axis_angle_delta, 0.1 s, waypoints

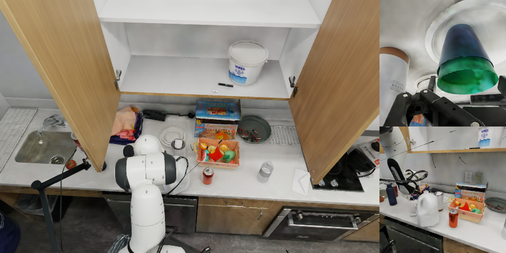R 572 365 93, 58 4 -81, -6 100 0, 87. Camera -104 -195 1374, 58 26 -77, 42 -91 0

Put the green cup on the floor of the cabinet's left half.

position: -0.3 -0.2 0.3; rotation: -0.64 -0.46 -0.61 0.3; gripper: 6.2
